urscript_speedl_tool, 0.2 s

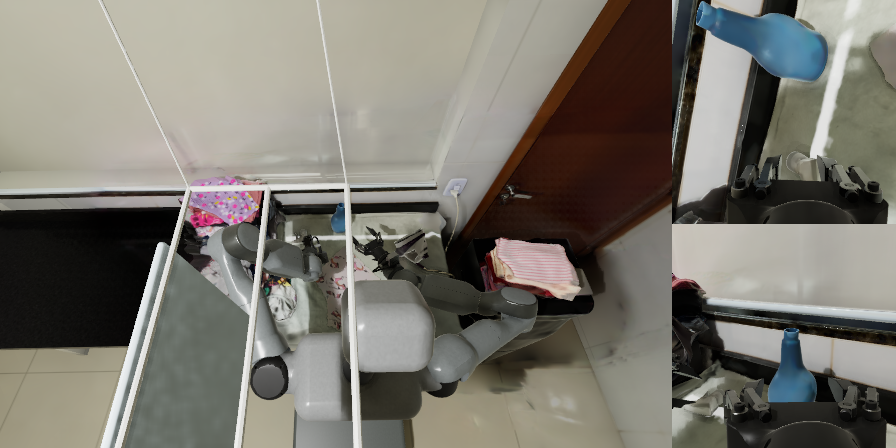R 84 1173 668, -50 23 83, 86 0 52, 76. L -127 1252 674, -3 64 76, 22 75 -62, 42. Camera 1351, -1 86 52, 100 1 0

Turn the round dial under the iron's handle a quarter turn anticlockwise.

speedl(in_tool([-0.004, 0.050, -0.275, 0.10, -0.36, -0.03]), a=5) # right
rq_move(39) # right
speedl(in_tool([0.198, 0.059, -0.184, -0.09, 0.79, -0.67]), a=5) # left
rq_move(179) # left
